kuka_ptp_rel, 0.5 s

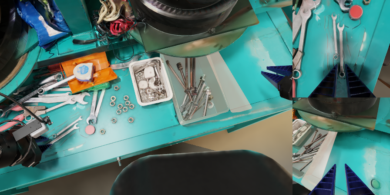R joints 4 -52 -36 -122 -86 80 -115, 371 -340 163, 63 44 -64, 57 -82 0, 21. L joints -23 115 -58 -131 102 21 129, 236 317 29, 21 -34 -92, -86 -51 0, 20. Camera 143 15 752, 28 -2 -96, -8 -100 0

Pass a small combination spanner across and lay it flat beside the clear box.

R: GRIP(21.4)
L: PTP_REL {A1 0.86, A2 -2.79, A3 -0.26, A4 1.22, A5 -4.92, A6 -0.11, A7 -3.38}
L: GRIP(19.7)
